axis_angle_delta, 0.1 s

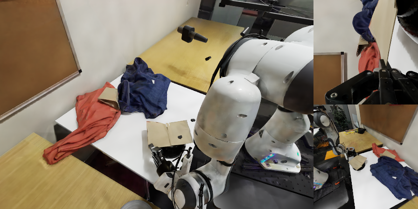R 491 133 86, 70 -70 -13, -10 8 -99, 0. Camera 408 506 719, 15 -71 -69, -96 -28 8

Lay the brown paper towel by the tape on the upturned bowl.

position: 0.2 0.7 0.4; rotation: 0.04 -0.96 0.28 0.9; gripper: 0.0
